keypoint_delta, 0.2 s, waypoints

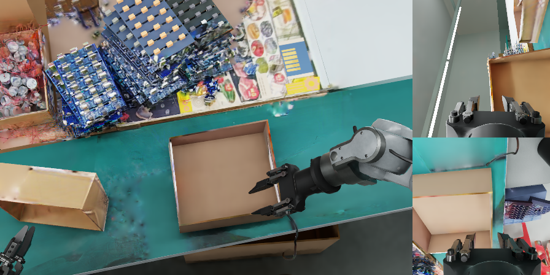R 97 1110 248, -65 75 -11, 11 -5 -99, 43. L -338 1061 180, 47 -12 87, -1 99 14, 44. Camera 1202, 0 94 33, 100 0 0

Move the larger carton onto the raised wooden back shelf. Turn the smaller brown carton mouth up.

R498504497500501502502499493 L492501502500502503497493502
